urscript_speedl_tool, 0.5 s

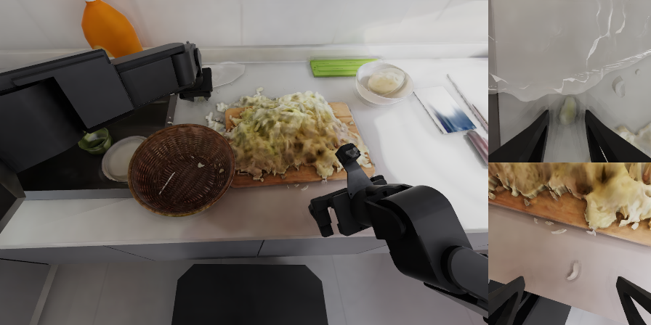R 184 421 149, -15 90 41, 94 0 34, 99. L -133 469 495, 2 95 30, 100 -4 7, 39. Base. Camera 483, 0 87 50, 100 0 0

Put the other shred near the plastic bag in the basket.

speedl(in_tool([0.000, 0.000, 0.000, 0.00, 0.00, 0.00]), a=5) # right
rq_move(2) # right
speedl(in_tool([0.003, 0.000, 0.002, 0.00, 0.02, 0.00]), a=5) # left
rq_move(224) # left
set_base([0.000, 0.000, 0.000])
